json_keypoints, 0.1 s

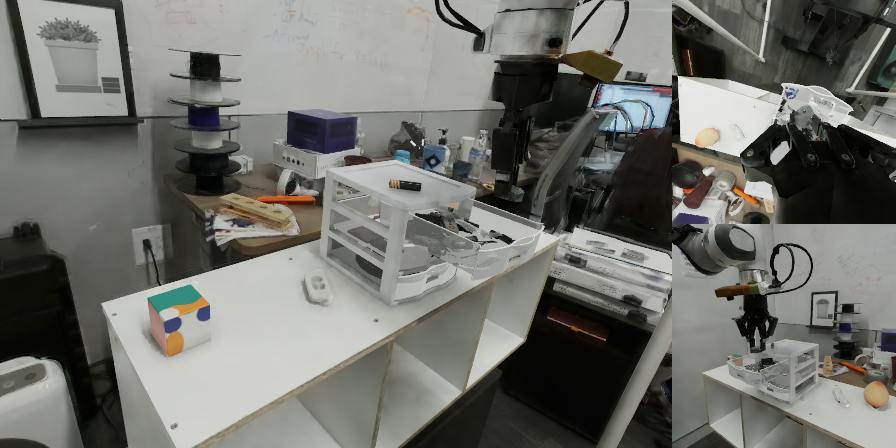R 543 -25 211, -7 -8 -99, -32 95 -5, 34. Camera 278 504 365, 70 -59 -40, -61 -79 9
{"arm": {"points": [551.9, -16.2, 330.5, 551.9, -51.0, 212.5, 534.7, 0.0, 209.8]}}

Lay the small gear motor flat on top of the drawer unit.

{"arm": {"points": [575.7, -16.7, 329.4, 570.3, -35.2, 210.6, 563.8, -16.1, 209.6]}}
